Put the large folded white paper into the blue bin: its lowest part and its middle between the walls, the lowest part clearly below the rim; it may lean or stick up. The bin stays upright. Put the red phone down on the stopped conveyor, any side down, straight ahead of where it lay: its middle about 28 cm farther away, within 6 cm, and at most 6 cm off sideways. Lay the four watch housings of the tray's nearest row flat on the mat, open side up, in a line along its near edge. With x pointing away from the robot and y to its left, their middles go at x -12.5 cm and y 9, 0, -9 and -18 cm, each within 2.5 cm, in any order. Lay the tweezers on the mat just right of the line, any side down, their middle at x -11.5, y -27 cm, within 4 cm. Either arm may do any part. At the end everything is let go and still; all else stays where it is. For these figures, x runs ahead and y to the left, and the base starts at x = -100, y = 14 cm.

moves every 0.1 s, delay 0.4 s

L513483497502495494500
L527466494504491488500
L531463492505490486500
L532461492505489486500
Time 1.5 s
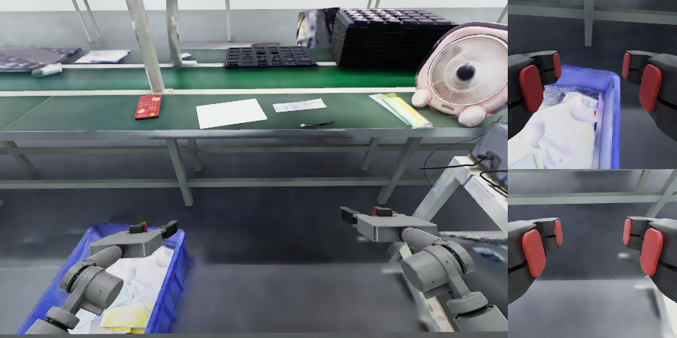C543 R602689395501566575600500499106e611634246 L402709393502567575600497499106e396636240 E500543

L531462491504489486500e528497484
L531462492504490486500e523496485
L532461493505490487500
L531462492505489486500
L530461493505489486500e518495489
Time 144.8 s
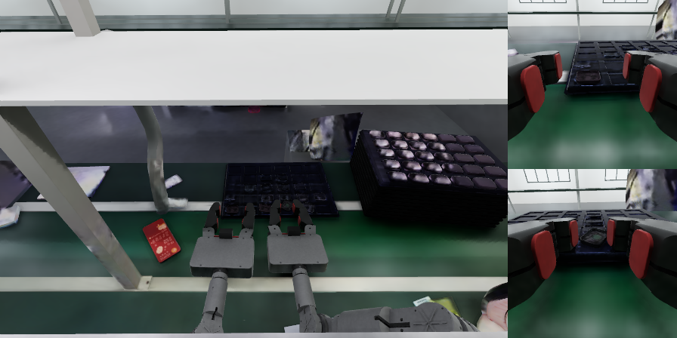C543 R532691400498518598600501501060e578620276 L480685391504524597600504495106e418634256 E500543

hold
hold
hold
hold
hold
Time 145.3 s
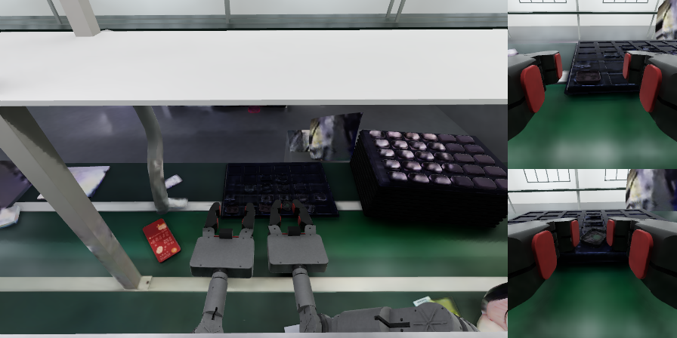C543 R532691400498518598600501501061e578620276 L480685391504524597600504495106e418634256 E500543

hold
hold
hold
hold
hold
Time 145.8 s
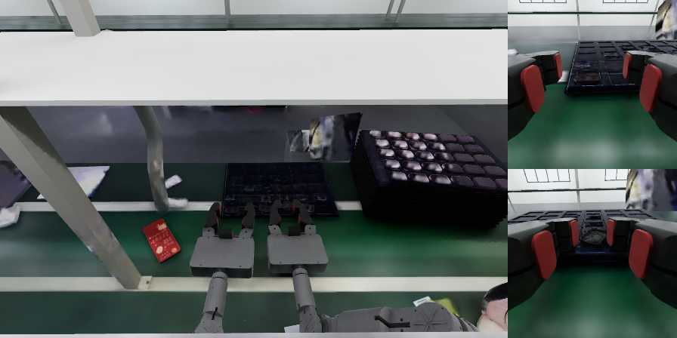C543 R532691400498518598600501501058e578620276 L480685391504524597600504495106e418634256 E500543

hold
hold
R500499500500500500505
hold
hold
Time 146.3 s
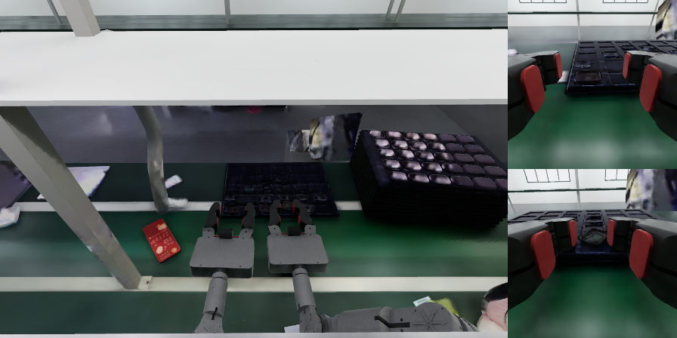C543 R532691400498518598600501501053e579620276 L480685391504524597600504495106e418634256 E500543

R500500500500500500506
hold
hold
hold
hold
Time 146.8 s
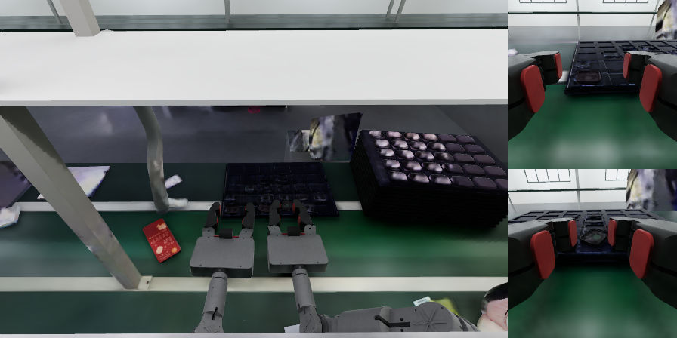C543 R532691400498518598600501502056e579620276 L480685391504524597600504495106e418634256 E500543

R501500500500500500505
hold
hold
hold
hold
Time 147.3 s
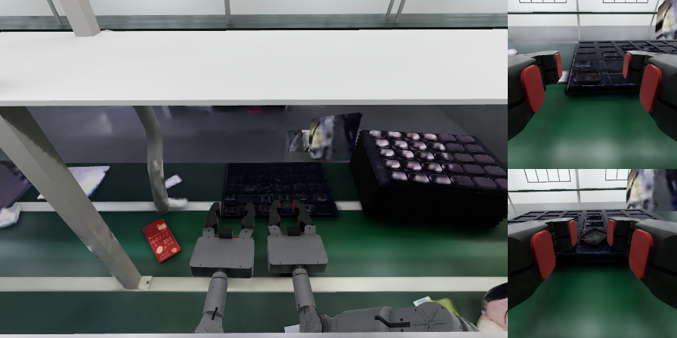C543 R532691400498518598600501502055e579620276 L480685391504524597600504495106e418634256 E500543

R500500500500500500506
hold
hold
R500500500500500500506
hold
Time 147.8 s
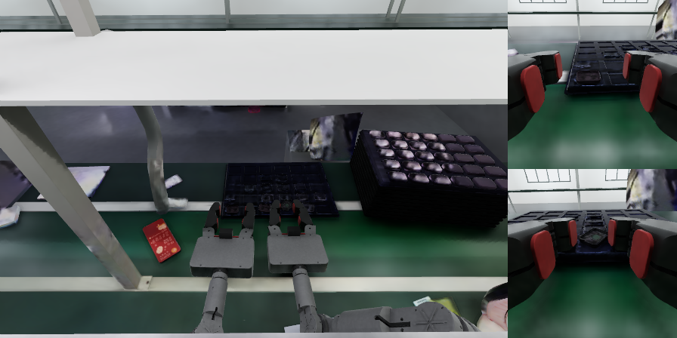C543 R532691400498518598600501502058e579620276 L480685391504524597600504495106e418634256 E500543

hold
hold
hold
hold
hold
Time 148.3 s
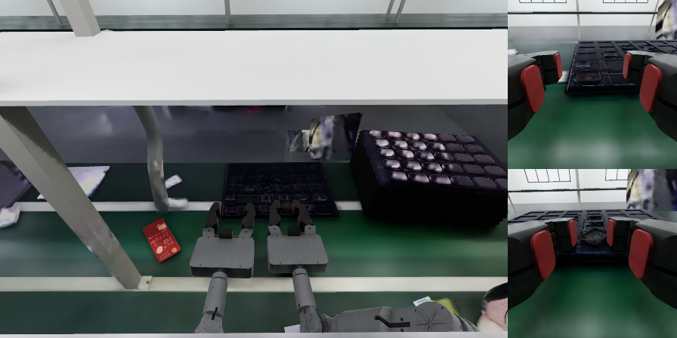C543 R532691400498518598600501502057e579620276 L480685391504524597600504495106e418634256 E500543

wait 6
R500498500
R501496501
R502496503
R502499503
R502498504
R501499503
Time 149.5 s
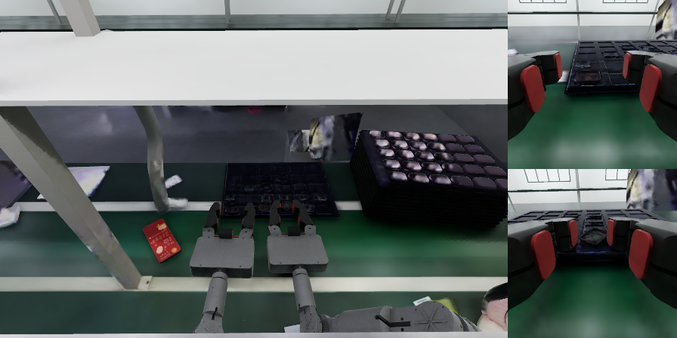C543 R532691400498518598600502502059e579620277 L480685391504524597600504495106e418634256 E500543

R501499503
R500500504
R500500504
R500499502
R499501501
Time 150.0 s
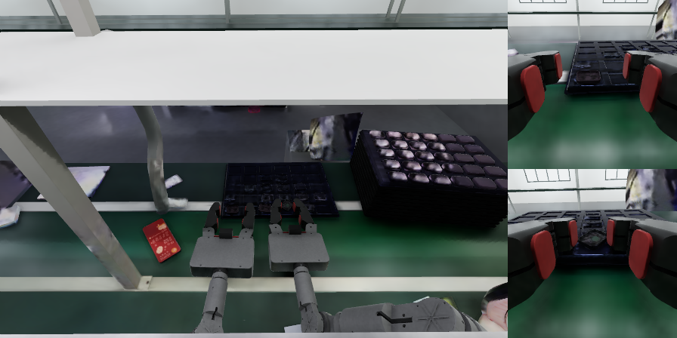C543 R533691401498519598600502502059e580620278 L480685391504524597600504495106e418634256 E500543

R500502501
hold
hold
hold
hold
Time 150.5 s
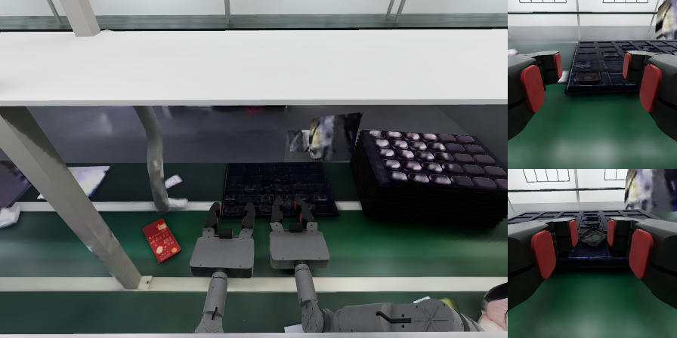C543 R534691403499518598600501501059e579620277 L480685391504524597600504495106e418634256 E500543

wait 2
R500500500500500500509
R500499499500500500509
R502499499500500500507
R503498500500500500510
R502498502
R501499503
R500499503
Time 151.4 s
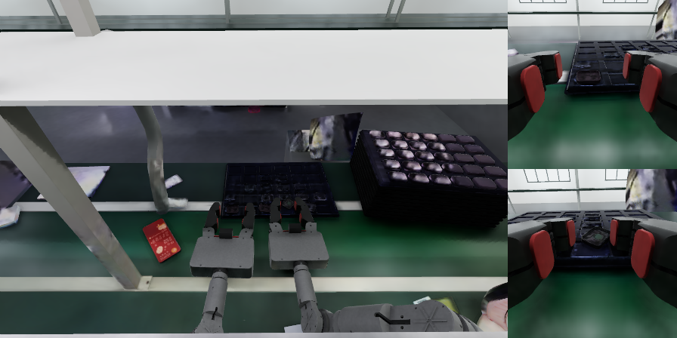C543 R533691403498518598600501502070e579620277 L480685391504524597600504495106e418634256 E500543

R500500504
R500500504
R500500502500500500505
R500499503500500500505
R500499504
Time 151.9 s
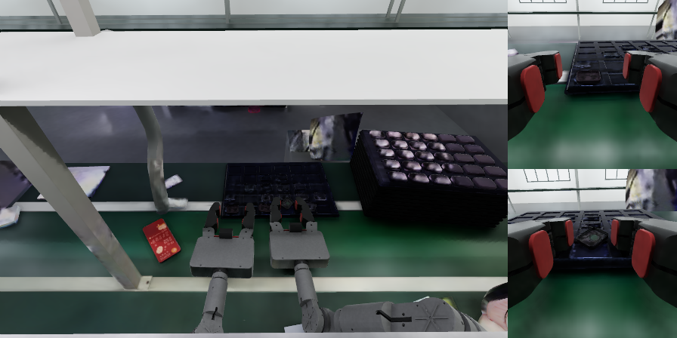C543 R534691404498518598600502502066e580620278 L480685391504524597600504495106e418634256 E500543

R500500504
R500501502500500500506
R500502500
hold
hold
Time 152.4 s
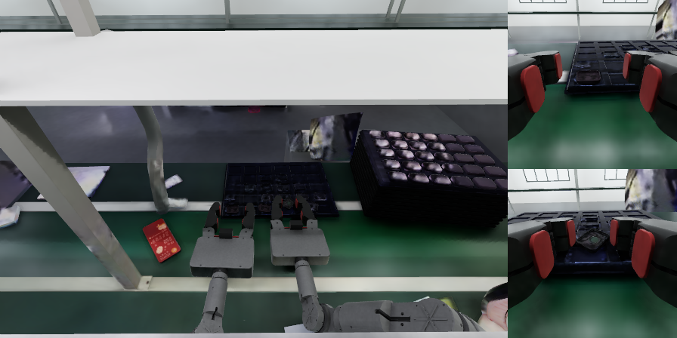C543 R535691407499518598600502501073e579620277 L480685391504524597600504495106e418634256 E500543

R500500499500500500507
hold
hold
R500500500500500500506
hold
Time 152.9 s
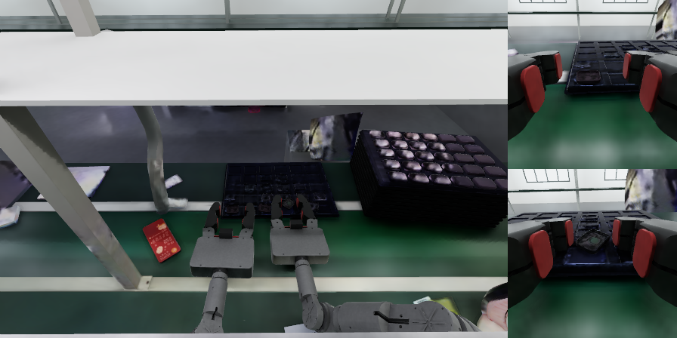C543 R535691407499518598600501501069e578620276 L480685391504524597600504495106e418634256 E500543

hold
hold
hold
hold
R500500500500500500505
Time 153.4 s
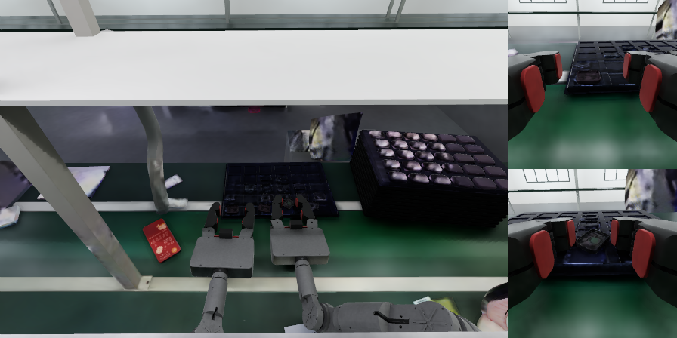C543 R535691407499518598600501501074e578620276 L480685391504524597600504495106e418634256 E500543

hold
hold
hold
hold
hold
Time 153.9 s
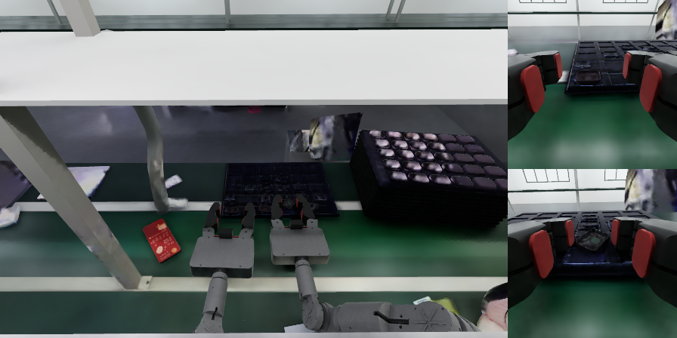C543 R535691407499518598600501501070e578620276 L480685391504524597600504495106e418634256 E500543

hold
hold
hold
hold
hold
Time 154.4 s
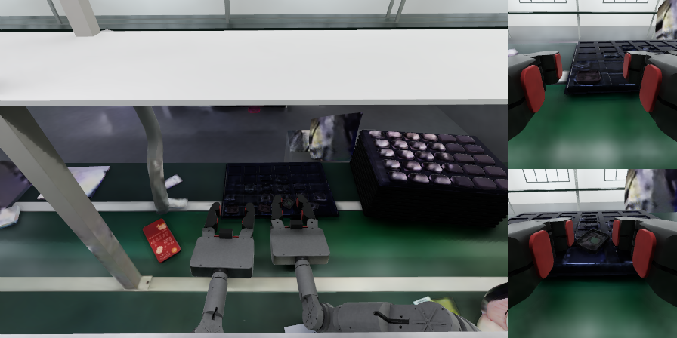C543 R535691407499518598600501501071e578620276 L480685391504524597600504495106e418634256 E500543

R499499500500500500507
hold
hold
R500500500500500500505
hold
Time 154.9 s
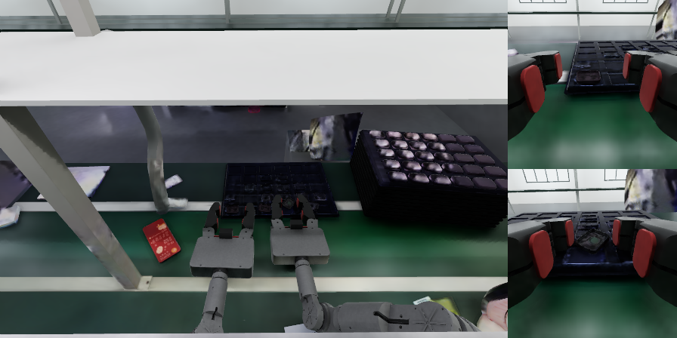C543 R535691407499518598600501501070e578620276 L480685391504524597600504495106e418634256 E500543

hold
hold
hold
hold
hold
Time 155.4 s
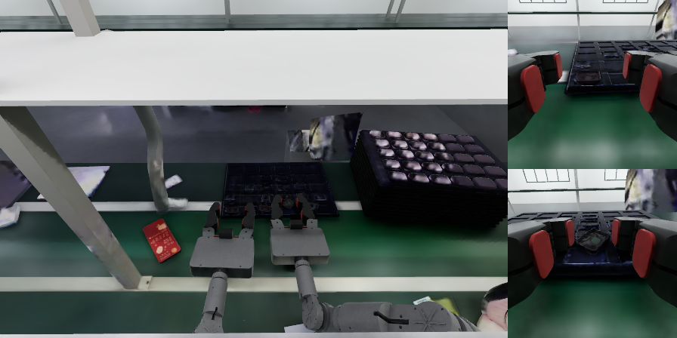C543 R535691407499518598600501501074e578620276 L480685391504524597600504495106e418634256 E500543

hold
hold
R501500500500500500506
hold
hold
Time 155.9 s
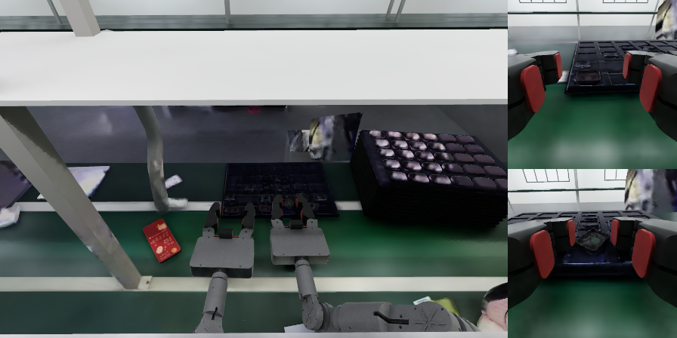C543 R535691407499518598600501501069e578620276 L480685391504524597600504495106e418634256 E500543

R500499500500500500508
hold
hold
hold
R500500500500500500505
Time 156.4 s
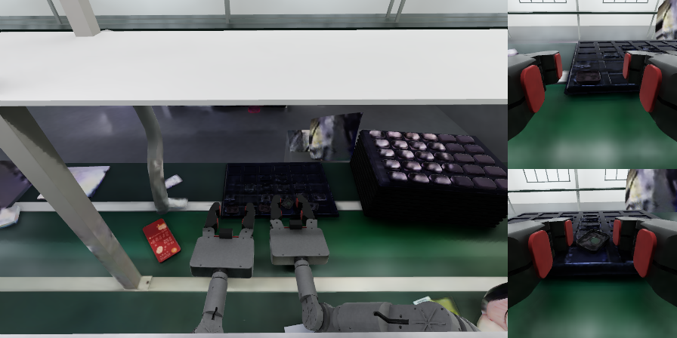C543 R534691406498518598600501501075e578620276 L480685391504524597600504495106e418634256 E500543

hold
hold
R500500500500500500506
hold
hold
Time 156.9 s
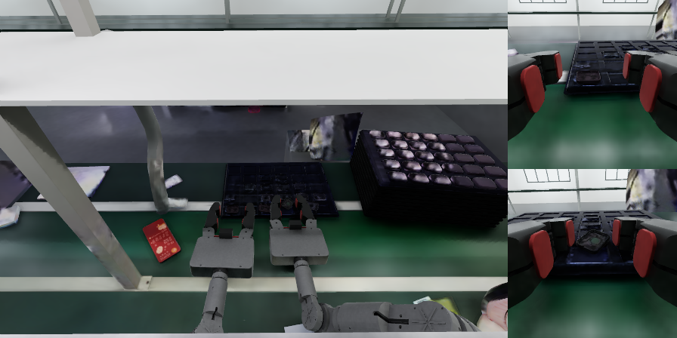C543 R534691406498518598600502502065e578620276 L480685391504524597600504495106e418634256 E500543

R500500500500500500506
R500500500500500500505
hold
hold
R500500500500500500506
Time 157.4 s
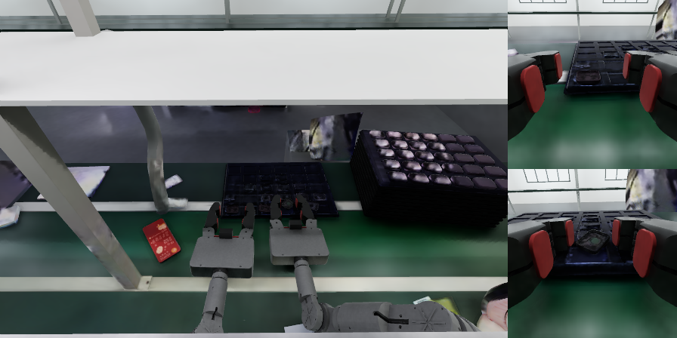C543 R534691406498518598600502501074e578620276 L480685391504524597600504495106e418634256 E500543

hold
hold
R500500500500500500505
hold
hold
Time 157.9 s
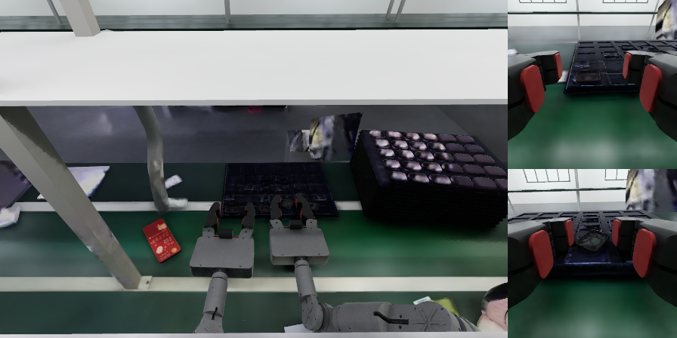C543 R534691406498518598600502501066e578620276 L480685391504524597600504495106e418634256 E500543

hold
R500500500500500500506
hold
hold
R500500500500500500507
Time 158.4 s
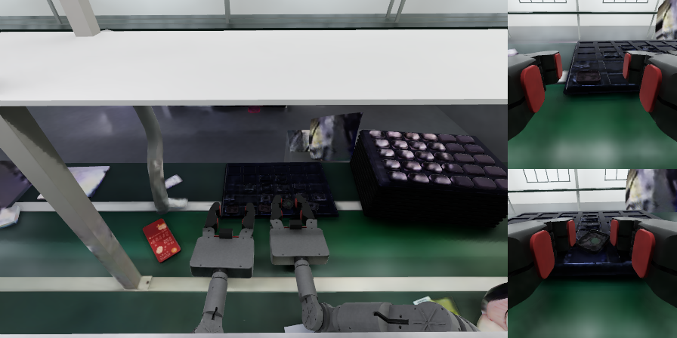C543 R534691407498518598600502501075e578620276 L480685391504524597600504495106e418634256 E500543

hold
hold
R500500500500500500505
hold
hold
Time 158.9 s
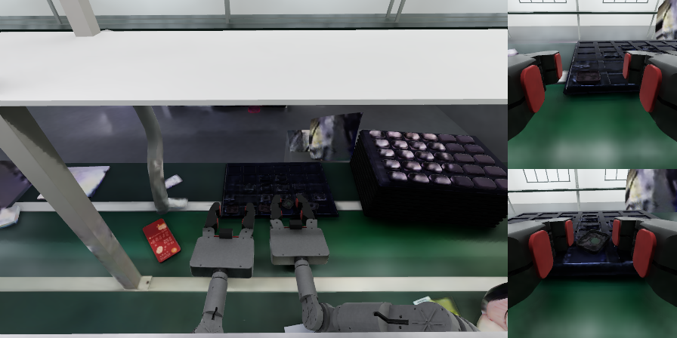C543 R535691407498518598600501501067e578620276 L480685391504524597600504495106e418634256 E500543

R500500500500500500505
hold
hold
hold
hold
